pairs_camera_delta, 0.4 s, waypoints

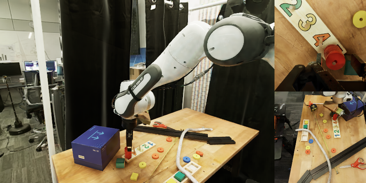R -37 283 783, 2 97 24, 2 24 -97, 52. Camera 537, -2 -97 -24

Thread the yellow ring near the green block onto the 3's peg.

position x=+51 y=+0 z=-49 rotation rx=+0.0 ry=-0.1 rz=+0.0 grip=-1
